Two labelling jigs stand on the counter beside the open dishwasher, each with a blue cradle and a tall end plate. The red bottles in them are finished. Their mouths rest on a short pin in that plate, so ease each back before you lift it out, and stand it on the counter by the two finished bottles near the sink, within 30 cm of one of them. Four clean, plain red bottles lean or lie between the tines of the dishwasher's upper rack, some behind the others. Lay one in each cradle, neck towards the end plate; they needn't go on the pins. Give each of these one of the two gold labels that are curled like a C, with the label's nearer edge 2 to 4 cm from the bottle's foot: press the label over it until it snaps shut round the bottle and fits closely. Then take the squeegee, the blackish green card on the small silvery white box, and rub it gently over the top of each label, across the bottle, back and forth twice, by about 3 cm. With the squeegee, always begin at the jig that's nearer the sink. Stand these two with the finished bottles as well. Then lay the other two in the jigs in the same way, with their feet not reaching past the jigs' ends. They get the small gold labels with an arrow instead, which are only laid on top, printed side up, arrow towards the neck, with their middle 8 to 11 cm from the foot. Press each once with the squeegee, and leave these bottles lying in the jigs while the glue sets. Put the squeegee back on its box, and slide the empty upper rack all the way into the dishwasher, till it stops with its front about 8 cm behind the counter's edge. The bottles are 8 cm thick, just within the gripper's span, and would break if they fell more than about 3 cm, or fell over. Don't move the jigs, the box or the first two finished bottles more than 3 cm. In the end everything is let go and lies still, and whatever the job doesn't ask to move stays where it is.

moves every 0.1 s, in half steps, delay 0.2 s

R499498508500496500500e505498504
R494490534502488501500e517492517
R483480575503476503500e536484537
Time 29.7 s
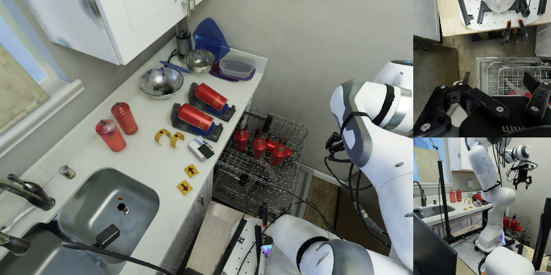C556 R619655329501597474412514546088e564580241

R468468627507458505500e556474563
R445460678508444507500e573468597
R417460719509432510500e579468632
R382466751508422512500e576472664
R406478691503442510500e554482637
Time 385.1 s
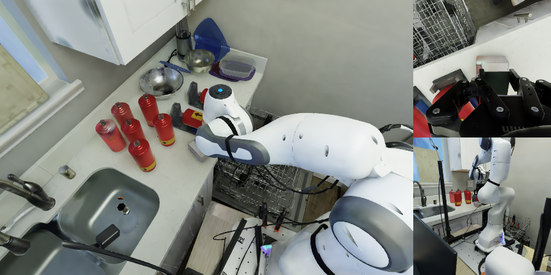C556 R505687369493599509424500435045e574576274

R509500488
R506498489
R505498491
R505496493
R504496495
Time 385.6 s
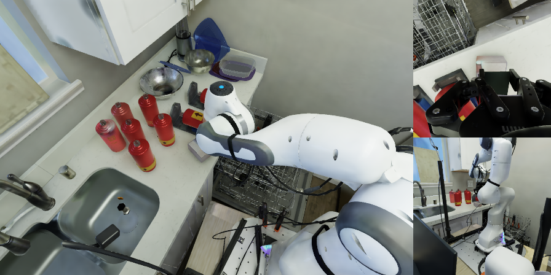C556 R506683367493599508424500435045e576575272

R503494497
R501496498
R501496498
hold
hold
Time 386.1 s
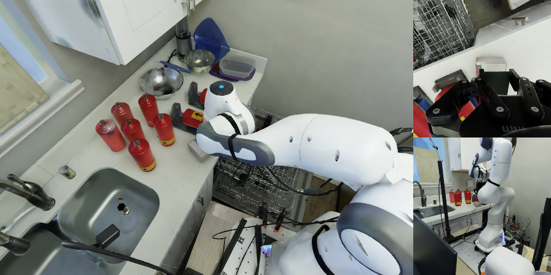C556 R507683367493599508424500435045e576575271

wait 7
R493502530501494498490
R487502559499488497490
R480504582499482497490
R474508605497478497490
R471514617495476496490
R471516619495476496490
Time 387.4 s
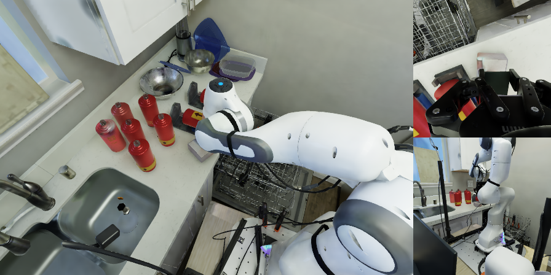C556 R505682371493599509427501431045e575576274

R468518620493476495490
R466518622493476495490
R467516618493478495490
R466518620493476495490
R466518620494476498490
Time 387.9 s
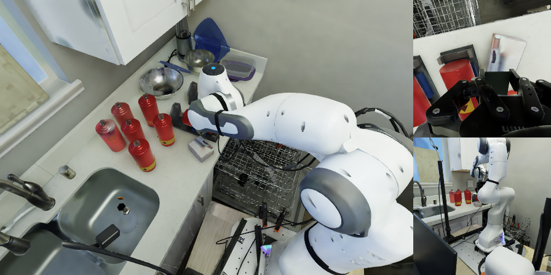C556 R501682387494600507438502422045e566579287

R468520616494476498490
R475520591494484498490
R478522582494486498490
R479522573494486498490
R481520570496486499490
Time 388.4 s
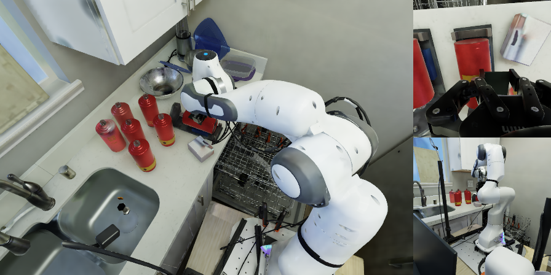C556 R497682403495600505449502414045e559585300

R485520565496488500490
R487522559496490500490
R489522552496492500490
R490520543496494500490
R492526533496496500490
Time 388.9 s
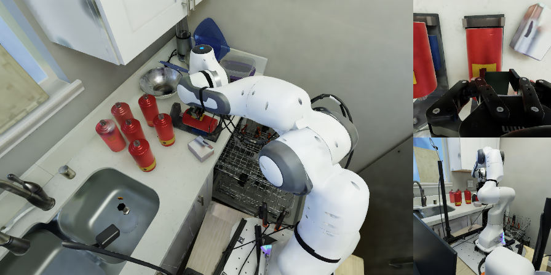C556 R495683411496600504455502411045e555590306

R494530528
R495536524
R496536522
R496530522
R496526522
